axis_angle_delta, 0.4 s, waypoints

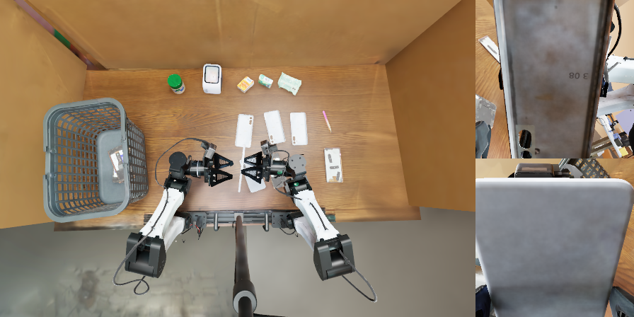R 227 -23 255, 8 100 -4, 59 -8 -80, 81. L 214 36 252, -2 -100 -3, -59 -1 81, 95. Camera 141 1 1019, 15 0 -99, 0 -100 0

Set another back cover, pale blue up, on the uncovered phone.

right position: -0.2 -4.6 -2.3; rotation: -0.57 0.04 -0.82 9.0; gripper: 7.6
left position: 3.3 10.0 2.4; rotation: 0.34 0.14 0.93 29.7; gripper: 9.5
